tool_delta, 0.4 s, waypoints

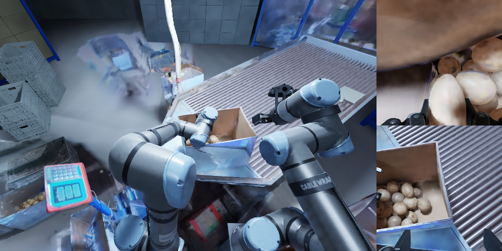R 328 523 483, -1 88 47, 100 1 0, 88. L 23 829 642, -25 94 25, 93 31 -22, 46. Camera 973, -1 74 67, 100 1 0

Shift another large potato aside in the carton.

L517555478495498500460
